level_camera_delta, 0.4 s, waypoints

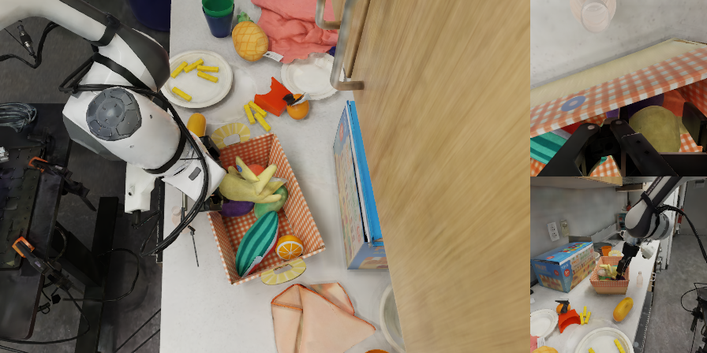R -84 765 376, 30 94 17, -5 -16 99, 54. Camera 848, 0 89 46, 100 0 0

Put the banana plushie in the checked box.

R487446496499501500499
